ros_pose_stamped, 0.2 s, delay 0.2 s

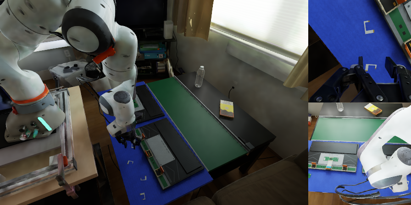R 322 -124 99, 0 0 -100, 84 -55 0, 46. Camera 236 -642 856, 30 69 -66, 92 -40 0
pose: {position: {x: 0.3222, y: -0.1238, z: 0.0990}, orientation: {x: 0.879, y: 0.476, z: -0.001, w: 0.001}}
gripper: {position: 0.0460}

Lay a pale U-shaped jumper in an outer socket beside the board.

pose: {position: {x: 0.3011, y: -0.1628, z: 0.0807}, orientation: {x: 0.898, y: 0.439, z: 0.000, w: -0.001}}
gripper: {position: 0.0458}
